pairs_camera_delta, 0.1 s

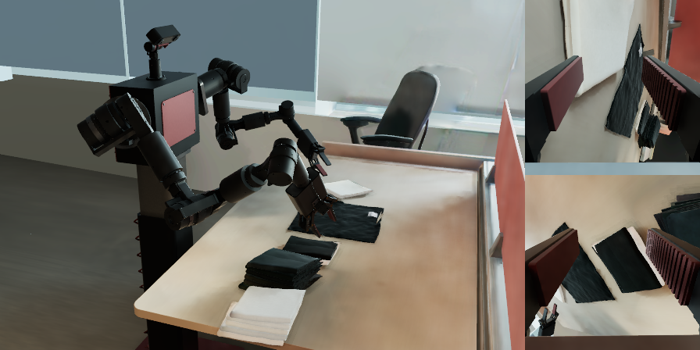R 179 146 1589, 35 59 73, -70 68 -21, 59. L 276 -28 2399, 43 67 -61, 20 -73 -66, 53. Camera 868, 0 -94 -34

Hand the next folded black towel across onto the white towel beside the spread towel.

R: position x=-58 y=+36 z=-56 rotation rx=-6.6 ry=-5.4 rz=-5.7 grip=+2 | L: position x=+0 y=+2 z=-2 rotation rx=+0.0 ry=+0.3 rz=+0.1 grip=+2
